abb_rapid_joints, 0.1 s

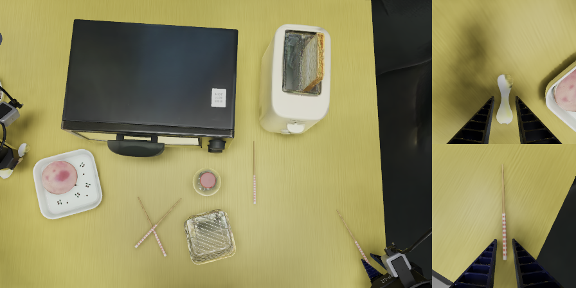R joints -16 -98 90 -111 86 19 60, 146 -407 21, 42 25 -87, 48 -88 -2, 25. L joints -53 61 -67 -43 97 59 129, 400 471 23, 6 -4 -100, -51 -86 1, 35. Camera 300 3 872, 15 -4 -99, 0 -100 4
T_ROB_R: MoveAbsJ [-16.0,-97.6,89.6,-110.7,85.6,18.6,60.4], vmax, fine, tool0;
T_ROB_R: g_MoveTo 25.3;
T_ROB_L: MoveAbsJ [-53.4,60.8,-67.5,-42.9,97.0,58.7,129.3], vmax, fine, tool0;
T_ROB_L: g_MoveTo 34.8;

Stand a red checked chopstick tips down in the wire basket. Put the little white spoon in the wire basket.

T_ROB_R: MoveAbsJ [-16.1,-97.0,89.4,-110.3,85.4,18.5,60.8], vmax, fine, tool0;
T_ROB_R: g_MoveTo 22.3;
T_ROB_L: MoveAbsJ [-53.4,60.2,-67.6,-41.9,97.0,58.4,129.4], vmax, fine, tool0;
T_ROB_L: g_MoveTo 33.8;
